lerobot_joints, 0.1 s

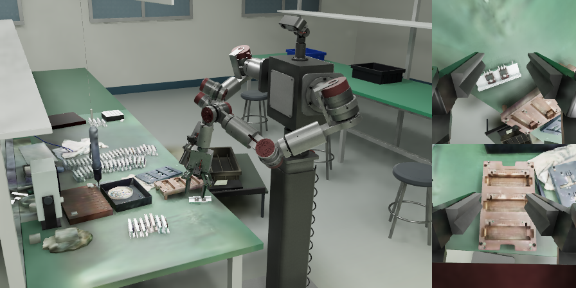R joints 160 -100 -123 -72 13 108 45, 454 -50 119, 52 8 -85, 15 -99 0, 56. L joints 25 98 -48 -60 -39 98 -118, 462 122 68, 12 -17 -98, 83 -53 19, 54. Camera 930 1679 871, -32 -88 -34, -94 34 0
{"right_j1.pos": 159.8, "right_j2.pos": -99.9, "right_j3.pos": -123.3, "right_j4.pos": -71.6, "right_j5.pos": 12.8, "right_j6.pos": 107.7, "right_j7.pos": 45.1, "right_grip.pos": 67, "left_j1.pos": 24.6, "left_j2.pos": 97.8, "left_j3.pos": -47.6, "left_j4.pos": -59.7, "left_j5.pos": -39.3, "left_j6.pos": 98.3, "left_j7.pos": -118.2, "left_grip.pos": 66}

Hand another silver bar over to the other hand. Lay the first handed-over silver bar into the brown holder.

{"right_j1.pos": 158.6, "right_j2.pos": -98.2, "right_j3.pos": -123.5, "right_j4.pos": -73.1, "right_j5.pos": 15.9, "right_j6.pos": 104.7, "right_j7.pos": 40.3, "right_grip.pos": 67, "left_j1.pos": 30.0, "left_j2.pos": 94.1, "left_j3.pos": -36.0, "left_j4.pos": -71.0, "left_j5.pos": -28.8, "left_j6.pos": 98.0, "left_j7.pos": -110.4, "left_grip.pos": 68}
